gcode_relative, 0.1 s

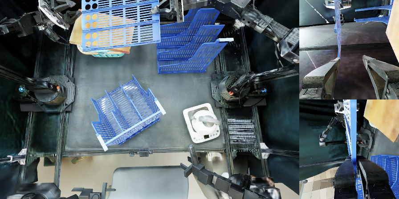R 203 -50 362, 2 97 -25, 12 -25 -96, 2. L 296 264 290, 9 -99 15, 8 -14 -99, 39. Camera -231 -23 862, 22 -1 -98, -3 -100 1

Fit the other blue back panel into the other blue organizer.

T1 G91 G1 X-6.1 Y-26.7 Z15.1 A-2.0 B-7.2 C0.6 S0.0
T2 G91 G1 X-1.7 Y-7.6 Z-2.0 A1.8 B-4.4 C-1.4 S38.4
